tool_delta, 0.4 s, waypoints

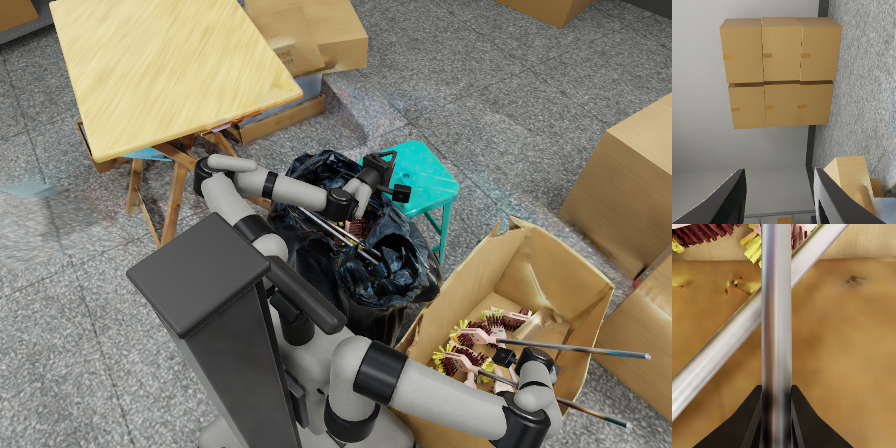R 497 1219 397, 23 97 -5, 62 -11 78, 14. L 144 904 890, 61 9 78, -5 100 -7, 34. Camera 1695, 0 80 60, 100 0 0

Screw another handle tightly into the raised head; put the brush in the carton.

R508494511501501500486 L500503500499500500501
